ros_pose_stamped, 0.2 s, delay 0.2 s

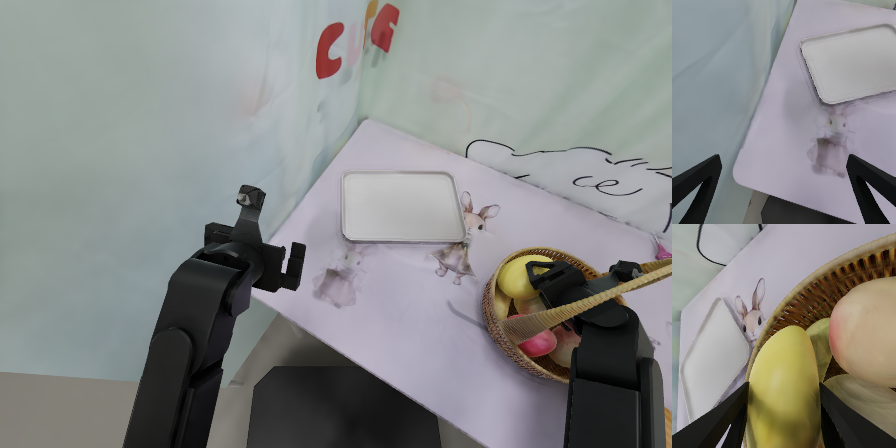R 417 -364 99, 74 0 -68, -54 -59 -59, 51. L 433 133 210, 69 -18 -71, -25 -97 0, 99. Base. Camera 218 24 648, 50 0 -87, 0 -100 0
right_pose: {position: {x: 0.4171, y: -0.3637, z: 0.0990}, orientation: {x: -0.818, y: 0.413, z: -0.358, w: 0.182}}
right_gripper: {position: 0.0510}
left_pose: {position: {x: 0.4329, y: 0.1325, z: 0.2096}, orientation: {x: 0.916, y: -0.119, z: 0.380, w: 0.047}}
left_gripper: {position: 0.0989}
base: {forward: 0.0000, left: 0.0000, turn_left: 0.000}

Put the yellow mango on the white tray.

right_pose: {position: {x: 0.4034, y: -0.3640, z: 0.1079}, orientation: {x: -0.815, y: 0.424, z: -0.339, w: 0.203}}
right_gripper: {position: 0.0382}
left_pose: {position: {x: 0.4327, y: 0.1326, z: 0.2094}, orientation: {x: 0.916, y: -0.119, z: 0.380, w: 0.047}}
base: {forward: -0.0001, left: 0.0000, turn_left: -0.001}
